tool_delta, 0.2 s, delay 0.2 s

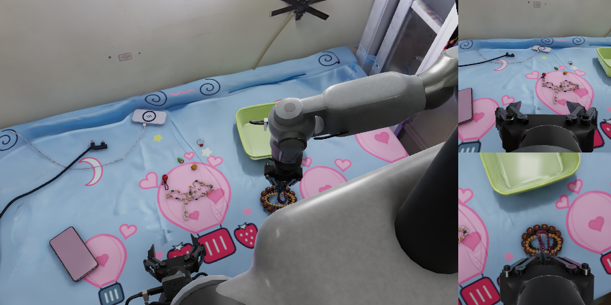R 133 965 486, 0 100 -1, 100 0 -6, 4. L -131 912 330, -21 57 79, 96 -1 27, 89. Camera 1041, 0 85 53, 100 0 0

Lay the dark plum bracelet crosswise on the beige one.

R508501524500501512496
